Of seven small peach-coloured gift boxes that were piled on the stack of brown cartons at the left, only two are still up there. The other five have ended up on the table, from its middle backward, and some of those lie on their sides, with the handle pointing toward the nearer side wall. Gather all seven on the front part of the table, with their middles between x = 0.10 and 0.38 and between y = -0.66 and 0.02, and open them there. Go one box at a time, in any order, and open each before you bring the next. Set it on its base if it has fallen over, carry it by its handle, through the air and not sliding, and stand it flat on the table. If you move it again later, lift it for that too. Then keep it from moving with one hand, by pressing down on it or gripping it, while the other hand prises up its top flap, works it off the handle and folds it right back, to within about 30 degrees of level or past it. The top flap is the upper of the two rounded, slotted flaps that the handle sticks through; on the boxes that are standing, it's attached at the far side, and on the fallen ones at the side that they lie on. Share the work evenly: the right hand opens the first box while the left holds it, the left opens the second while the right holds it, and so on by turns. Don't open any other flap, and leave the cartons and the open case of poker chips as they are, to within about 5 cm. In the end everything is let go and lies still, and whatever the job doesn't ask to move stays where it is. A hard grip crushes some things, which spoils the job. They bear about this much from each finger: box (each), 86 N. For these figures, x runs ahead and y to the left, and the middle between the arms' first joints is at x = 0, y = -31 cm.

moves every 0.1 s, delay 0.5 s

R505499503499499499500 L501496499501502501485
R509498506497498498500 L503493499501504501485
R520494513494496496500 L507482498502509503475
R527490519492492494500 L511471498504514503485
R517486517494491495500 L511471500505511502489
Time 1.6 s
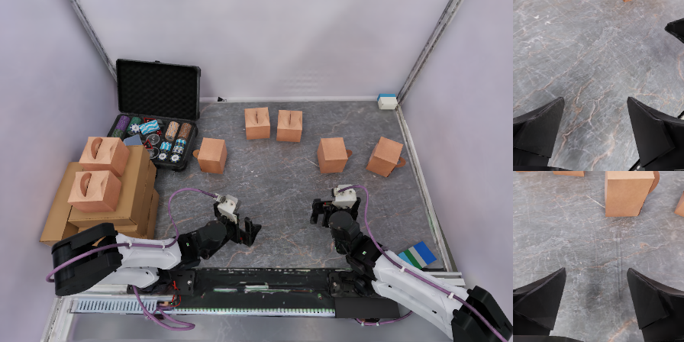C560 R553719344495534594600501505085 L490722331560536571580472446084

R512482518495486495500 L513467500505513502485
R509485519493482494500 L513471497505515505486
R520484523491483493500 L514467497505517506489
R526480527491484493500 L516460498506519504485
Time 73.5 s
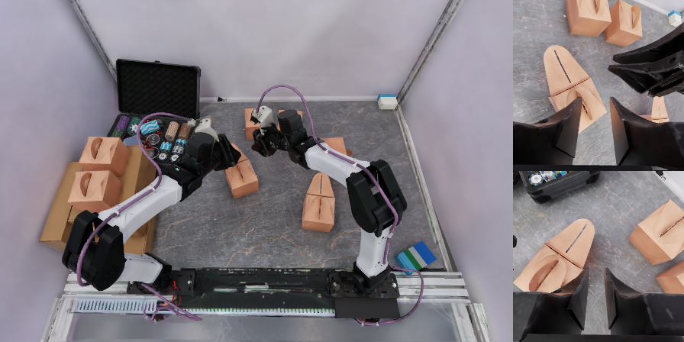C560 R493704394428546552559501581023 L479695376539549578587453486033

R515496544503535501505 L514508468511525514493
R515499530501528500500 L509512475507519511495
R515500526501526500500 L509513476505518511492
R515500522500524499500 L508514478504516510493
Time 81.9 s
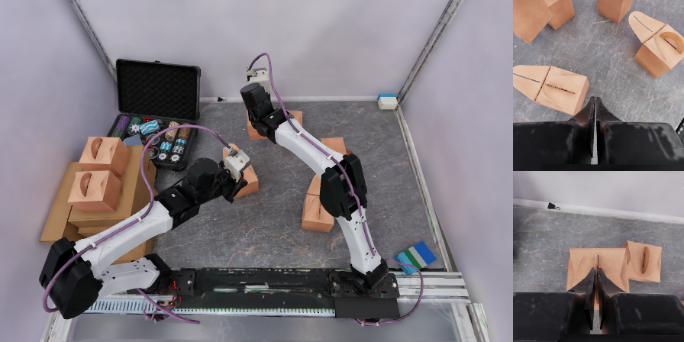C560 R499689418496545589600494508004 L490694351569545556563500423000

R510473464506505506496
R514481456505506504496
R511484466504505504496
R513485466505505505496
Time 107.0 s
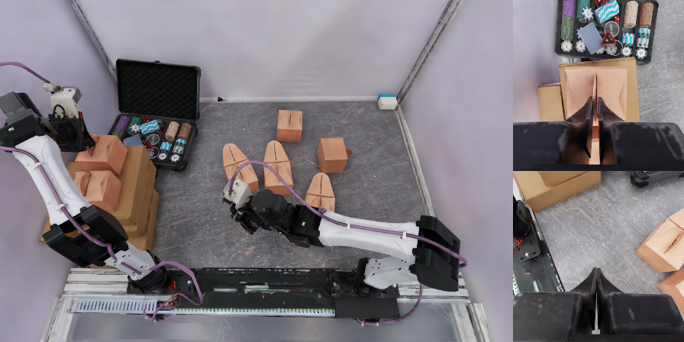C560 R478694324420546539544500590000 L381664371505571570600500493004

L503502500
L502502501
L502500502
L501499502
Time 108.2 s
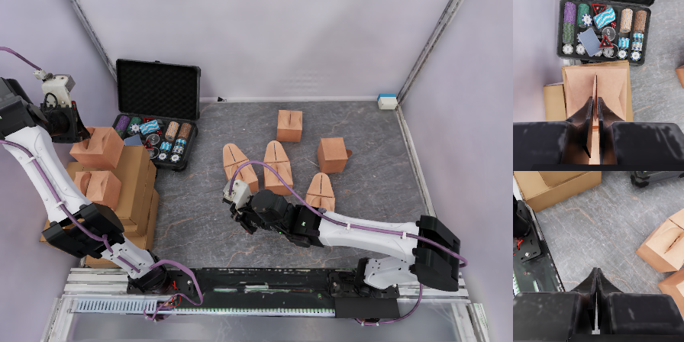C560 R478694324420546539544500590000 L382658371506572569600498493004

hold
hold
L505498501
L510495503
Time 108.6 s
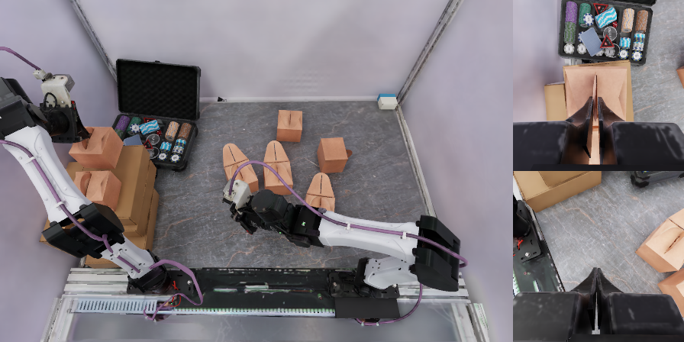C560 R478694324420546539544500590000 L382658371505572569600499494004

L523488506
L534482508501499501496
L530484505
L531485503499497499496
L531483500499496499496
L535478502499495500496
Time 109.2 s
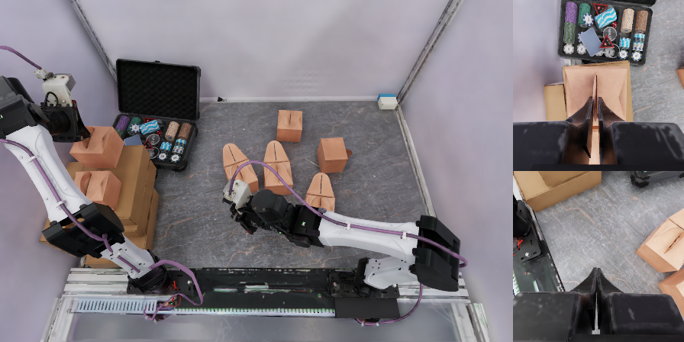C560 R478694324420546539544500590000 L383657372505572569600499493004

L528486502498497499496
L530495500497496499496
L530503497496495498496
L528504496496495499496
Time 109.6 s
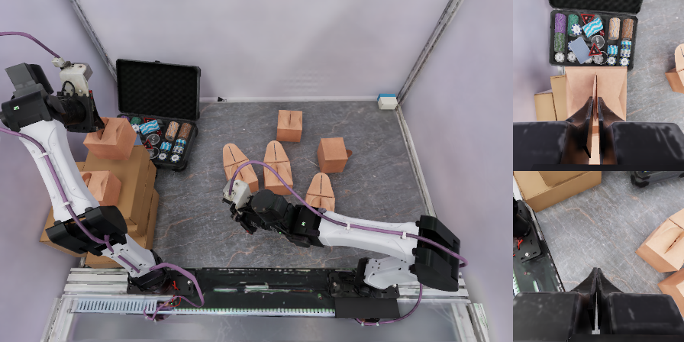C560 R478694324420546539544500590000 L394651376505571570600500492004

L532511490497496499496
L528518483499495500496
L521518482500495501496
L517515483504495502496
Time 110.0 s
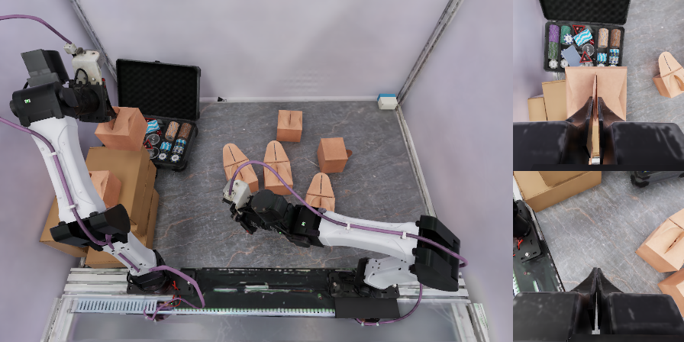C560 R478694324420546539544500590000 L405646378505570571600501493004

L516515488507496502496
L516526487506495501496
L511519492506496501496
L510517494507496501496
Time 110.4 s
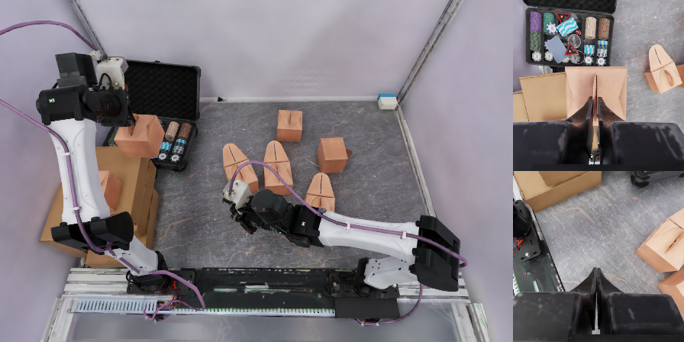C560 R478694324420546539544500590000 L417654373506576564600498492004

L511518495507496501496
L515528489506496501496
L512521491505497501496
L511520492506496501496
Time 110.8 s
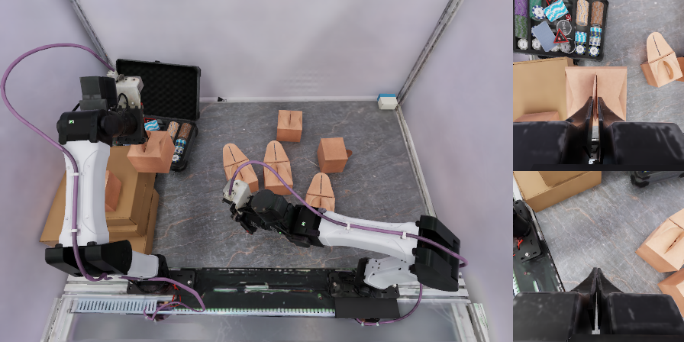C560 R478694324420546539544500590000 L424662367506576564600499493004

L511521493507496501496
L514531489505496501496
L512523490504496501496
L511521492505495500496
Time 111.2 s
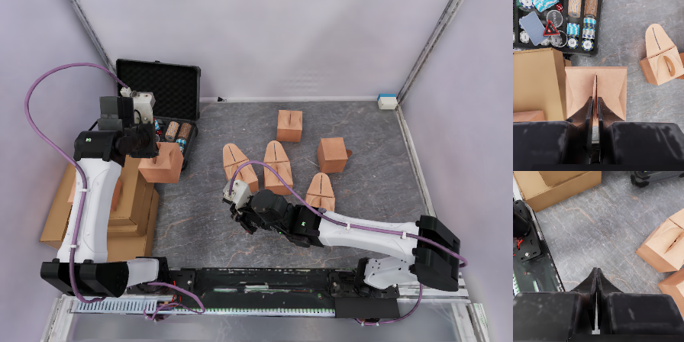C560 R478694324420546539544500590000 L428670363505576565600499493004

L511523493506494500496
L514532488505495501496
L510525491504496501496
L510523492505495500496
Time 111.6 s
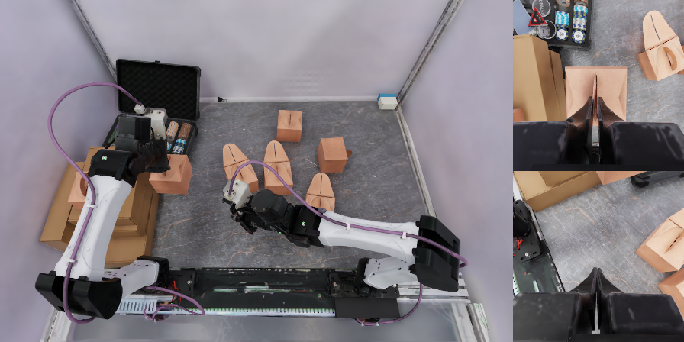C560 R478694324420546539544500590000 L434679357505576565600500492004

L510524493506494500496
L513532488505494501496
L510525491504495501496
L508525494505494500496
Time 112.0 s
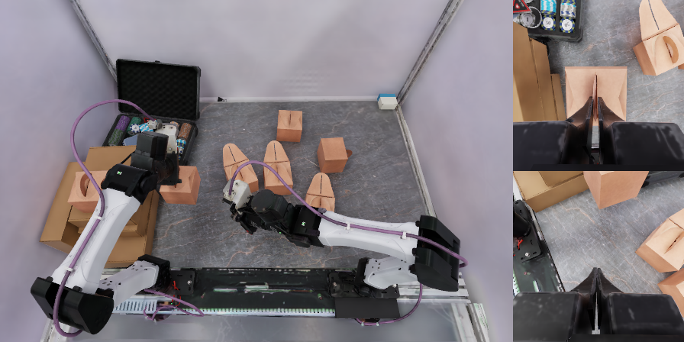C560 R478694324420546539544500590000 L440688352505575566600500492004

L507528494505493500496
L507529493505494500496
L507531493504495500496
L503528498505494500496
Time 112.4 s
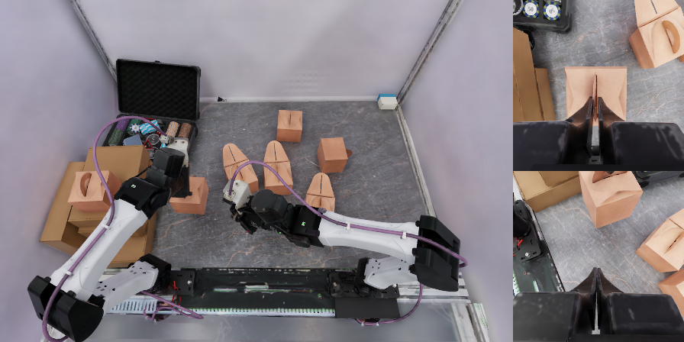C560 R478694324420546539544500590000 L445695349505575566600501492004

L499524502506494500496
L496520503505494500496
L496512505505495500496
L495507506505496500496
